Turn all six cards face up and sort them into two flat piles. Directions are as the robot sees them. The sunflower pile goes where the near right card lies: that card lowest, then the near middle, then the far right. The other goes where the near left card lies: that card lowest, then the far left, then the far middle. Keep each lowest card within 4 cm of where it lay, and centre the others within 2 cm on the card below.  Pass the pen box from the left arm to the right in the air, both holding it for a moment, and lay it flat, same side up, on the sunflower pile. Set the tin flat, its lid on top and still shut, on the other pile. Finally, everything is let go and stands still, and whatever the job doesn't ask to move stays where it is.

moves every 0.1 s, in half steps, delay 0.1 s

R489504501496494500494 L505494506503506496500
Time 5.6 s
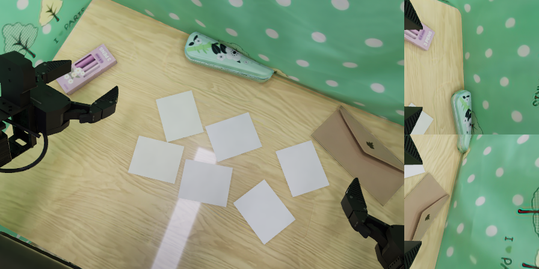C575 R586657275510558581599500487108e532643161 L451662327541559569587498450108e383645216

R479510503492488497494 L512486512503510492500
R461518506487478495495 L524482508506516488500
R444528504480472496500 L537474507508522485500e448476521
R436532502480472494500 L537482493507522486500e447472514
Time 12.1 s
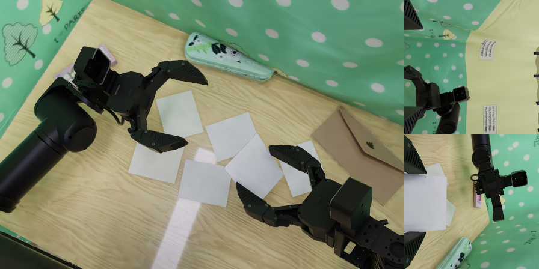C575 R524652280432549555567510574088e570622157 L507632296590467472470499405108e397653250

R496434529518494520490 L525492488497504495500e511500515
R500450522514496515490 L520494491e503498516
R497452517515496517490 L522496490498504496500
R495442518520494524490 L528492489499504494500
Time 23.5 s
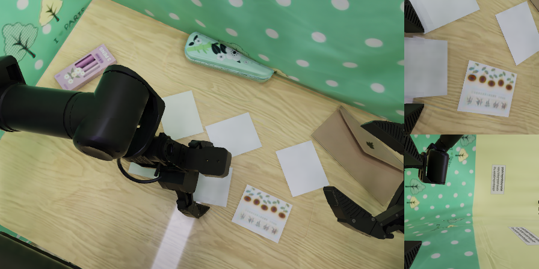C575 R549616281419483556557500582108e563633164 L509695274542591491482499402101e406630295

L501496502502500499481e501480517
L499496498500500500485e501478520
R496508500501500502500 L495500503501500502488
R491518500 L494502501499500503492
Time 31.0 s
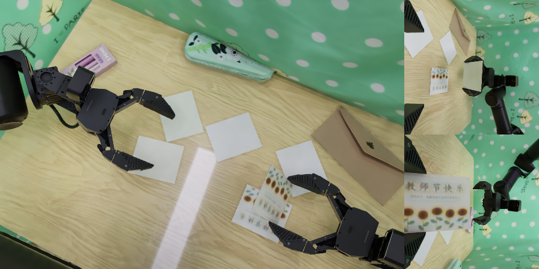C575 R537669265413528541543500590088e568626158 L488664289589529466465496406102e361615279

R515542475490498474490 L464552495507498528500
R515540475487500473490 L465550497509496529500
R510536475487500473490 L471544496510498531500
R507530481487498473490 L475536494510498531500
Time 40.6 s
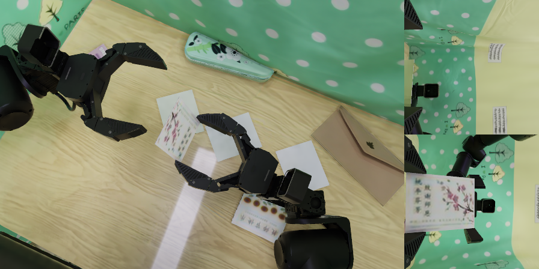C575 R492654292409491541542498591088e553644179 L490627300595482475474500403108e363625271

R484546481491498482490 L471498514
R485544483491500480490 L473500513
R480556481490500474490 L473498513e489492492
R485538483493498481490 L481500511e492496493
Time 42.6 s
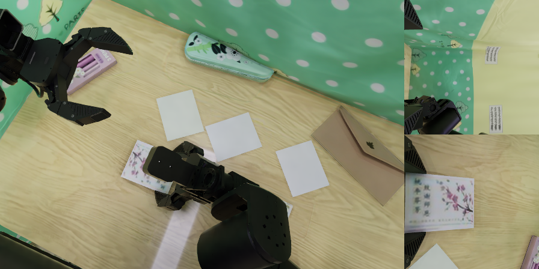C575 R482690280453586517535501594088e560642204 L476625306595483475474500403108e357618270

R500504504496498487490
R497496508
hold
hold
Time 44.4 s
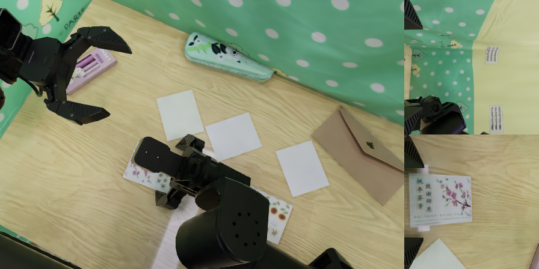C575 R484689282461591516539501592101e556642214 L476625306595483475474500403108e357617270

R504470560501524502500
R506482568500524500500
R505494562498526501500
R506498559498526501500
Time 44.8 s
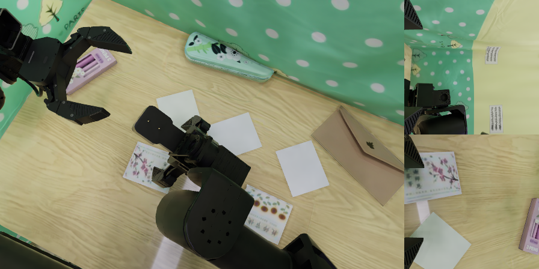C575 R485684294464590524554500584101e545645219 L476625306595483475474500403108e357617270

R506502550498526501500
R506504546498526501500
R504506536498526501500
R502504519498514501500
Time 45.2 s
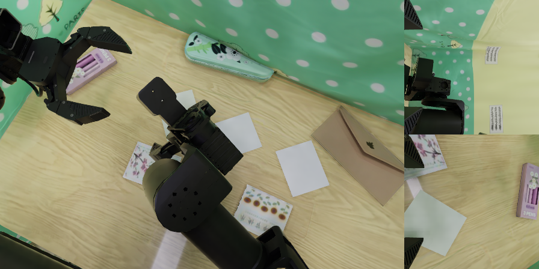C575 R487683305469590530569500572101e533647221 L476625306595483475474500403108e357617270

R498504501
hold
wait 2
R507494497504498503506 L503512501504504505494
R514486493505496506506 L506522504509508509494
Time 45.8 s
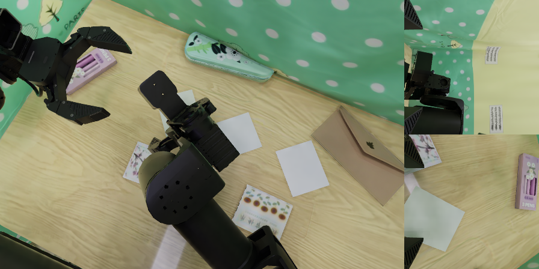C575 R487683306469590530571501570102e529648221 L476625306595484474474501403108e358618270

R528472489507494510505 L513540509514514515495
R538462486509492514500 L518554514518518518500
R543458484509494514500 L520560519517516516500
R543460484508496512500 L522564518516514515500
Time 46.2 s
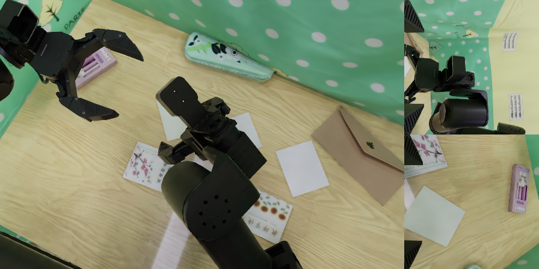C575 R492677304461586533567503574107e535649215 L478635307593498463463507407102e363622274

R535466485506496508500 L519558516513512514500
R533468486508496507500e547494478 L519556516512510512500
R532466487509494509500e550492474 L521562516513512514500
R540464485508494507500 L522566514513512514500
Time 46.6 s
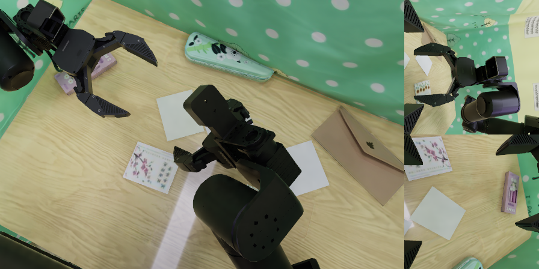C575 R498670300453581535564504577107e542649209 L481648310588511454453512412102e372627279

R525478492504498505500 L515536513508506507500
R523480491503498507500 L513540509509508509500e539518512
R524470486507492510500e528494471 L518560509515514513500e555520518
R531474490506496508500e534490473 L520548510511512510500
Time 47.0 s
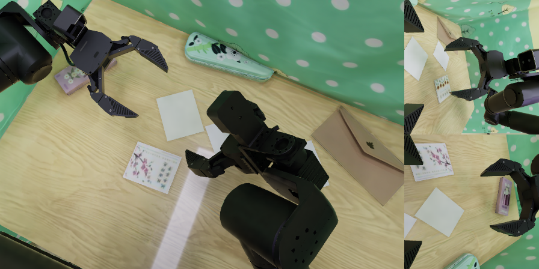C575 R503665298447577536560505580107e547648204 L484660311583523449445515418102e381631283

R533474491508496507500 L517548512514512515500
R529470486511492513500 L516558510518516520500
R532474487509492514500 L517550507520520519500
R529478491509494514500e519492465 L514544507520520519500
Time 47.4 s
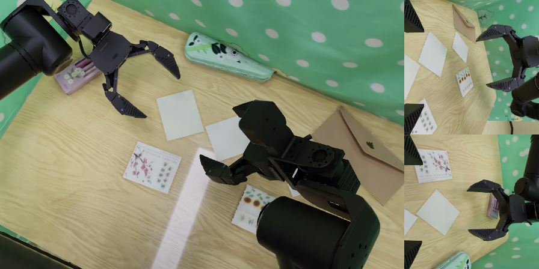C575 R508659295439570537555504584107e550647197 L486671313573539444435516426102e391632288

R521480492510494515500e521492465 L512536507520520519500
R524484491511494513500 L511530504520520519500
R520490495509492514500 L510524502521520521500
R515492495509492514500 L507520501521520521500
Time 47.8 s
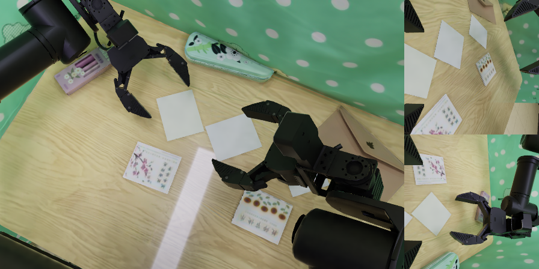C575 R512654294429560537548503587107e552646190 L488680314557557441422515439102e399630293

R514492498509494514500e512494479 L507514501520520519500
R512494497509492514500e519490480 L507512501520520519500e523470529
R515496495508492512500 L506510499521520521500e524466531
R511496495509492514500 L503512501522522523500
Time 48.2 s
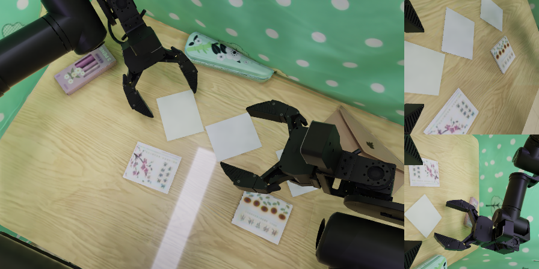C575 R514652293421550536542501591107e553646187 L488684314540572444413511452102e404626298

R510494497509494514500 L504510498521522521500
R512494497505494511500e523490491 L507510497520522519500
R508496498503496505500e531484492 L505508497518518518500
R506504499 L505508497516516515500e521470521
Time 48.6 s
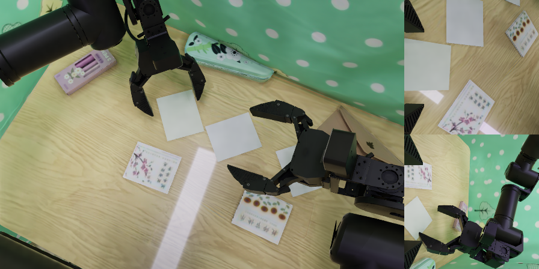C575 R515650292415541534537500593107e553645186 L488686314519585451406502467102e409621301

L504504500510510506500e510474515
L499500503504504505500
hold
hold
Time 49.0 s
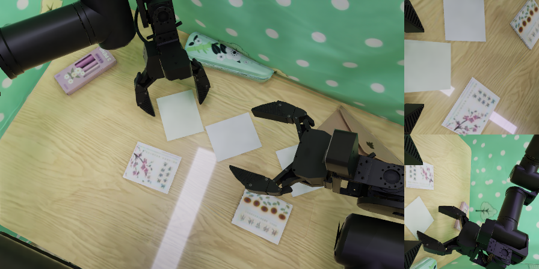C575 R516651292415541534537500593107e555644185 L488687314512588454404499472102e412618304

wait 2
L506516495
L510534489
L507538483
Re517490494 L503532483
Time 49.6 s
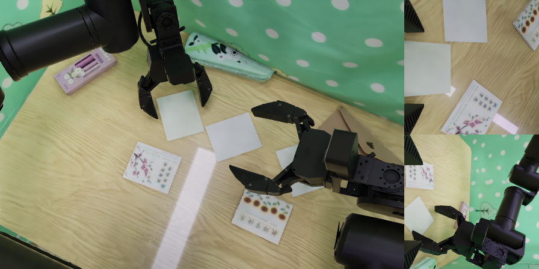C575 R516651292415541534537500593107e556644185 L490691313512588455404499472102e413619303

Re521490492 L503522488e496496502
R501504497 L500514491e495492504
L497504499502500499489
L498500501500498500489
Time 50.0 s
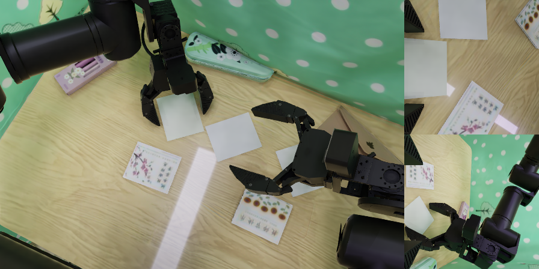C575 R516651292415541534537500593107e557643185 L490695310512588455404499472102e414619303

L500496500500500500481
L499496498500500500485
R502492499502502504500e512494492 L496500497500500500488
R501484497503502507500e506494490 L496502497500500500492
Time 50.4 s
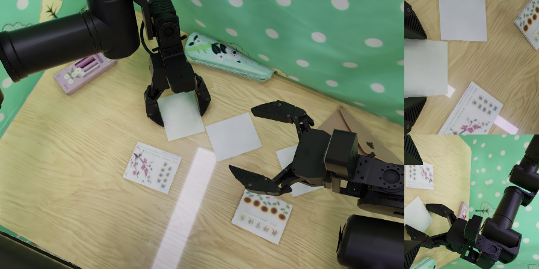C575 R515650292415540534537500593107e557643184 L491694311513588455404500472088e413619303

R502484495503500512500 L503490496494496496492e496490506
R499480498506502517500 L508480494487494491492e494490505
R500480500509504518500 L512462497481490484490
R497480499509502518500 L518448491477486480490
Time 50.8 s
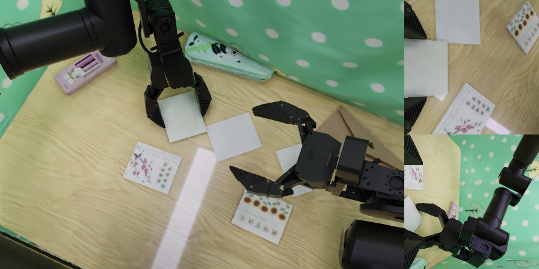C575 R515646291412531536538500593107e556644182 L492690309519584450405502469088e412618304

R497484499506502517500 L520440486477486480490
R496486500505502515500 L519436480480488481490
R497488499506502513500e494502492 L516446483483490484490
R496488502505502511500e497500493 L514444482484490485490
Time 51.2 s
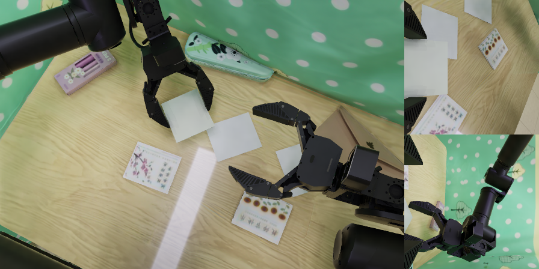C575 R514643291409518538539499592107e551646181 L496678306535572440409510459088e407618303

R496492500503502512500 L514436478481490484490
R494488501504500513500 L512436479481492484490
R495490503504500513500 L510438480481490484490
R493488503506502513500 L510434480483490484490
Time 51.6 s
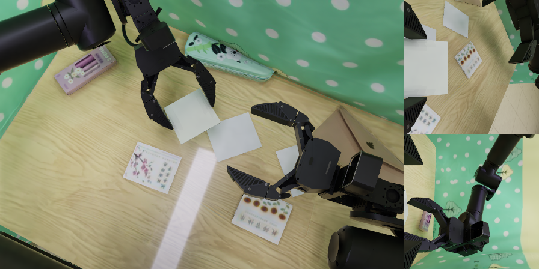C575 R513641291408509539539500592107e549646180 L499665302546559434414513451088e401618302

R493488503506502513500 L508436480484492485490
R490490503504502513500e497500495 L508434480481490483490
R488488503505502515500e502498495 L507432481478488482490
R491494500504500509500 L504450485484490485490
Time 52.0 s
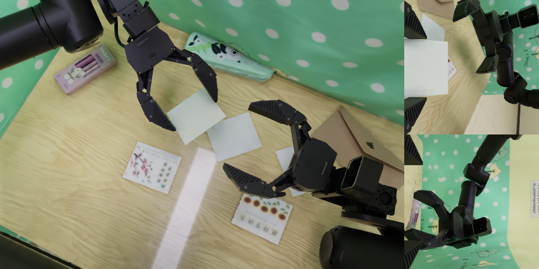C575 R511638292409498541541499591107e546647180 L501651298558543431419516443088e395619300

R488494503505500511500 L504450485483490484490
R486490507508502516500 L504440485474488479490
R483490506508502521500 L503446488474486477490
R483490506508502521500e494502501 L502454490474486477490
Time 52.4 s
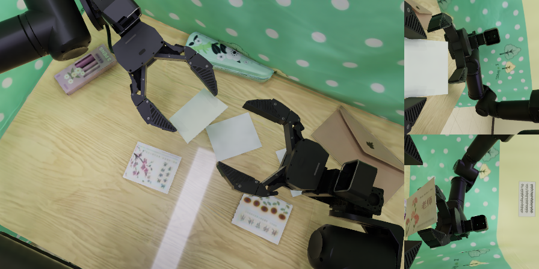C575 R509636292410488541541499591107e543648181 L503639296568523431427517434088e390621297

R484492508507502519500e504500503 L501462493472486478490
R482498504505500515500 L502468495474486477490
R484496508506500517500 L500474496474486477490
R484494508507500519500 L500476496472484478490e493542457
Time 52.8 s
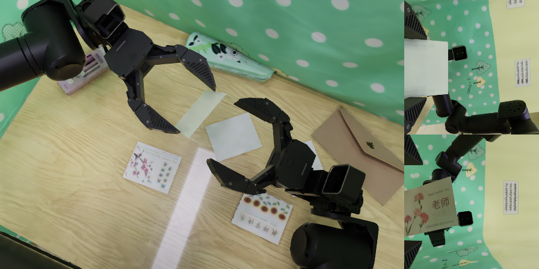C575 R505634294413474541542499591107e541649181 L503630295577498437437515423088e386626291

R485494510509502520500e500502513 L502482495472486478490e498544454
R486494509509502520500e508500512 L501482497473486475490
R487500504504498513500 L500486500472484478490
R487490506504500513500 L500490500472484478490
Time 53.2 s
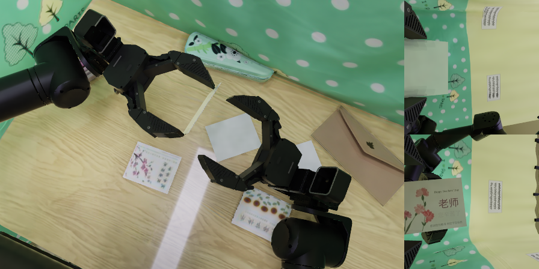C575 R503633295417460540543500590107e538650184 L504626294581473448448508415088e386633283

R490492507503502507500 L499490498475488481490
R487500506e525496506 L500490500479490484490
R490502507e536494505 L499488503489492490490
R487508504 L501490502
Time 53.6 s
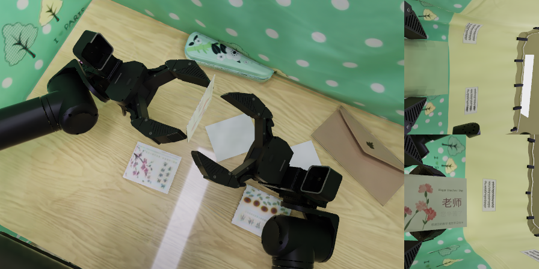C575 R500632296420455540544500590107e538650185 L504623294580455460456501410088e387639277

R489504505500498500484 L501490502
R492500506500500500484 L498496501
R494498505501500502474e522496505
R496498502501500502481e529494504
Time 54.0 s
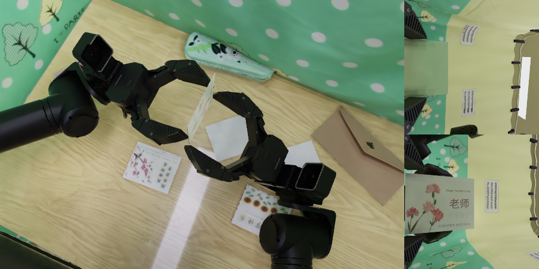C575 R498633297420455539544500590094e540650186 L504622294580454461457500410087e387639276

R497502499499498498489
R497502499499498498491
R497502499499498498492
R497502499500500500492
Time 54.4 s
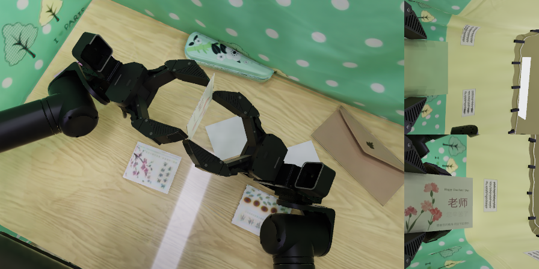C575 R499633297420455539544500590088e543649187 L504622294580454462457500410087e387639276

hold
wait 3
L499500503500500500521
L497500504500500500521
R499510498497498493490 L488502508503496505517
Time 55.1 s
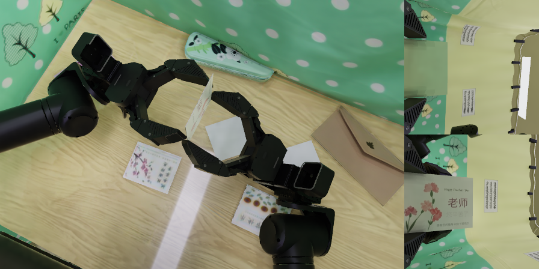C575 R498633297420455539544500590088e544649186 L503622294580454462457500410095e386639276

R499518498496500487490e530490492 L479504508503494512508
R491536491491500477490 L468504511507490519500
R481550484488498470490 L460504510509486523500
R479558479488498470490 L459500511510486522500
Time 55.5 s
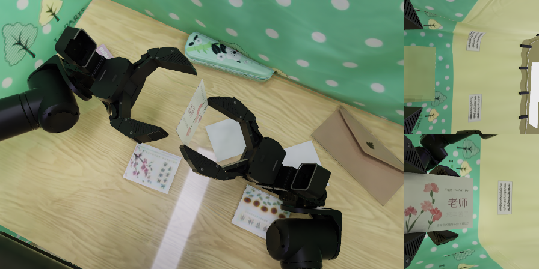C575 R496640296414468541543500590088e548647184 L499622297587463466463499407108e378633277

R478560477489498472490 L464502508508490521500
R482546482491498480490 L474502506505492515500
R483544484491498482490 L476502505506494513500
R480554481491500477490 L474502506506494513500
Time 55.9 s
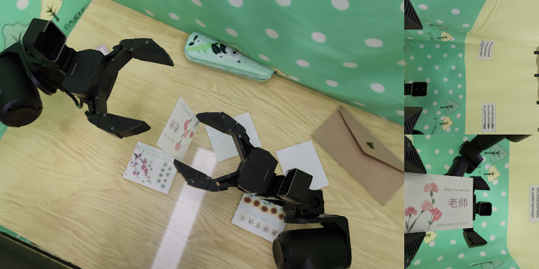C575 R491652292410488541541499591088e553644179 L492622300593476472471499404108e366623277

R480550481492500479490e499496480 L476500509506492513500
R479550479491498480490e500496482 L478500506502496508500
R481554483491500476490 L477500507
R486542485493500481490 L483502506e495498494
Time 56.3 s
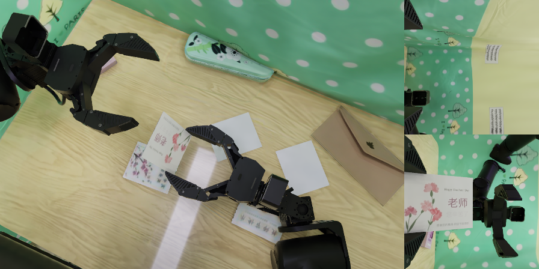C575 R487664288409506541541498591088e554643176 L487621301595483475475500403108e360615276

R484538485491498480490 L484502508e495500494
R482550486489498472490 L480502509
R484544485489498468490 L480502509
R485536487487498468490 L484504508
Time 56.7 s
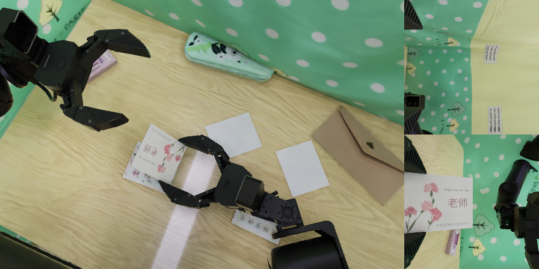C575 R483675285412527538539498592088e557641175 L484621303595483475474500403108e358614275

R489526490488496470490 L486504507
R490522494490496469490 L486502509
R493516499490498469490 L488502508
R493510499490498469490 L487502506
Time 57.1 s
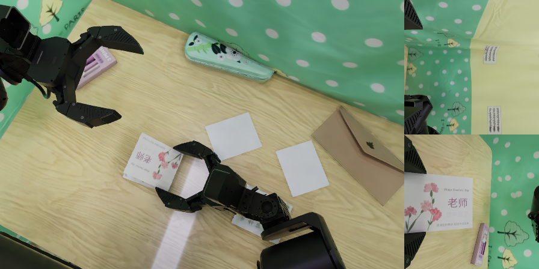C575 R482683282420551533537499593088e561640177 L481620304595483475474500403108e357612275

R494508501490498469490 L487502506
R494504501490496469490 L487502506
R492500502490496469490 L491504504
R491498504490496469490 L496504502
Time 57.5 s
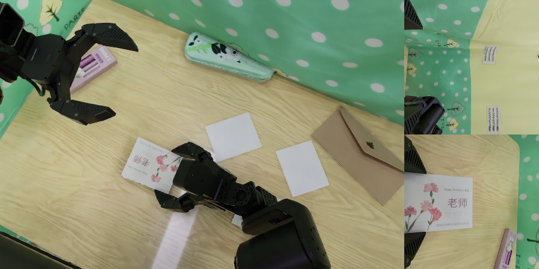C575 R482688281435571525536500593088e562641187 L479620305595483475474500403108e356611275

R491500504490496469490 L499504503
R492500506490496469490 L499504503
R491500504492496473490 L498504501
R495502507493496477490 L498504501
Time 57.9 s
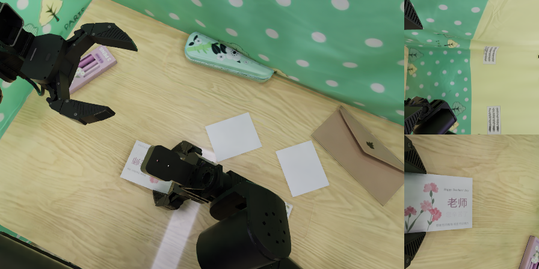C575 R481690280453586517535501594088e560642205 L479620305595483475475500403108e356611275

R498502505498496487490
R497496508e494500512
hold
hold
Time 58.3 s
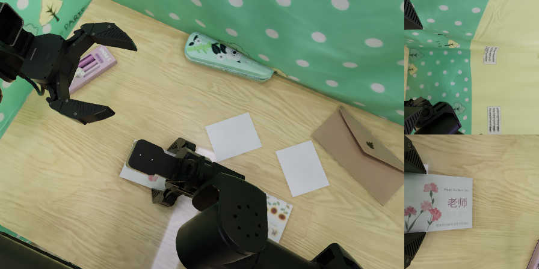C575 R481690281459590515534500594088e559641215 L479620305595483475475500403108e356611275

hold
hold
hold
hold
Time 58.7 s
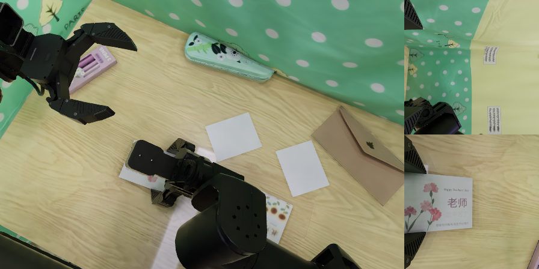C575 R481690281459590514534500594088e559641215 L479620305595483475475500403108e356611275

R504506503
R505514502
R506516499
R505510497
R504504498497500499515
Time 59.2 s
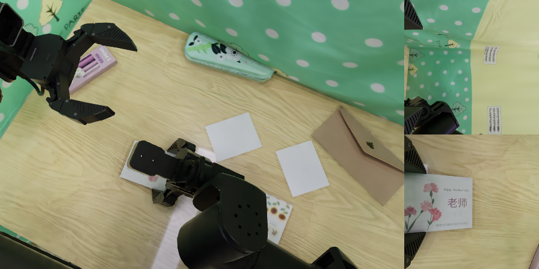C575 R481692281459590515533500594088e559641213 L479620305595483475475500403108e356611275

R504502498497500499515
R504496500500502500511e495504494
R505492497500500500505e496504491
R505484497500496500500
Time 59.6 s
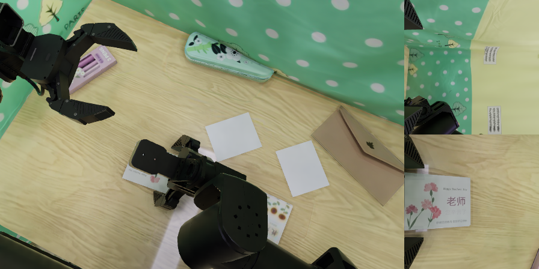C575 R482692281459590514534500594101e559641213 L479620305595483475475500403108e356611275

R506476504500494500500
R526470517501488497500
R542470522501484497500
R560474538503486496500
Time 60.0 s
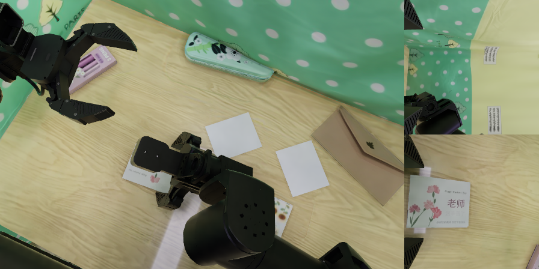C575 R484687282458590510526501596101e562639216 L479620305595483475475500403108e356611275

R568482541500488496500
R552490530500494496500
R552494530503492496500
R557498531501486497500e525480497
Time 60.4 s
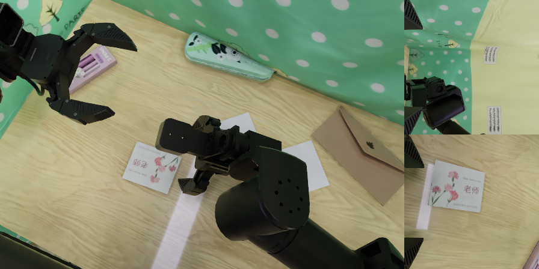C575 R494684288459591507517500598101e569633218 L479620305595483475475500403108e356611275

R551498527500494496500
R543500524499492498500
R548502526499484498500
R560504533500486496500
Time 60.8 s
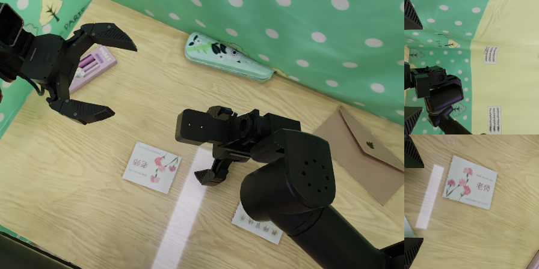C575 R503683292459591503508500600101e573630218 L479620305595483475475500403108e356611275

R551502529500486496500
R542502522500486496500
R536502520500486496500
R529504515501484497500
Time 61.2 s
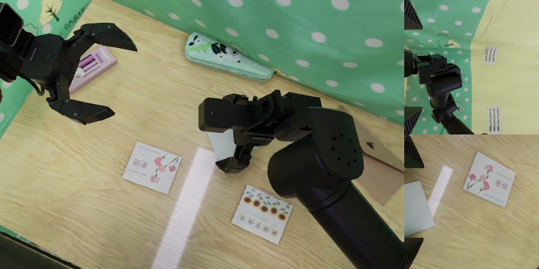C575 R512684298462592499496500600101e576626220 L479620305595483475475500403108e356611275

R526506512501484497500
R524506508498486496500
R520504508498486496500
R514504507500484496500e509476523
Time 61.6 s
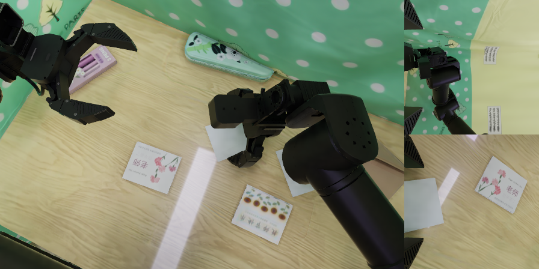C575 R516685300464593494485500599101e577623223 L479620305595483475475500403108e356611275

R512504506500484496500e509474523
R517504507500484496500
R516504506498484496500
R512506506499486498500
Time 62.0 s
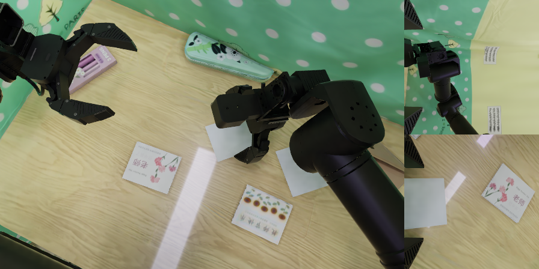C575 R518686301467594490473500596101e578619227 L479620305595483475475500403108e356611275

R510508506499488498500
R505506502499494498500e503486512
Re505488506
R506500499
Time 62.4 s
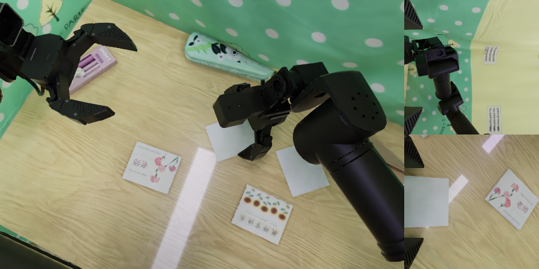C575 R519687302468594488466501594101e577618229 L479620305595483475475500403108e356611275

R504500498
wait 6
R499518498
R498536496
R492542493
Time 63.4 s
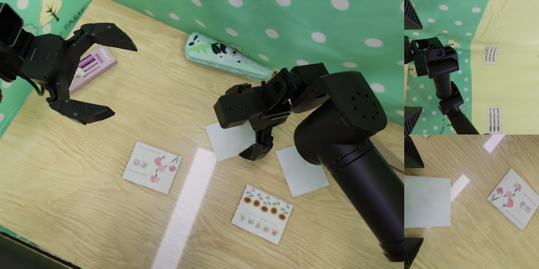C575 R520689302469594488466501594101e578618229 L479620305595483475475500403108e356611275

R488536493
R488522494
R494516496
R496508500500500500489
